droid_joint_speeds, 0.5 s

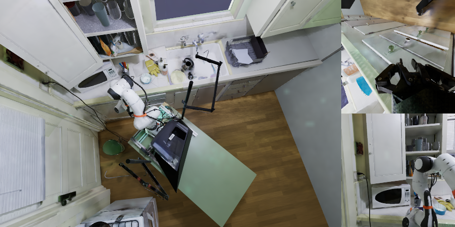R joints -8 44 9 -136 -91 127 115, 346 -123 -115, -3 -73 -69, 44 61 -66, 38. Camera -373 123 1689, 18 -21 -96, -76 -65 0

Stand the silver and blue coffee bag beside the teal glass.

[0.25, -0.36, 0.17, -0.22, 0.05, -0.27, -0.50, 0.37]
